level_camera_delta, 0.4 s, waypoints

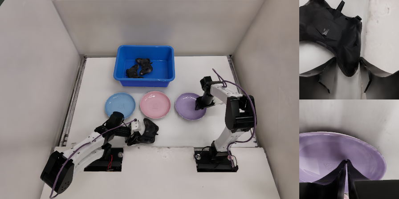R 298 942 458, 8 100 1, 24 -1 -97, 2. L -68 930 267, 88 48 -2, 10 -21 -97, 45. Camera 967, -1 87 49, 100 1 0

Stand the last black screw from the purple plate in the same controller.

R419448471521423466498 L500500500500500500497
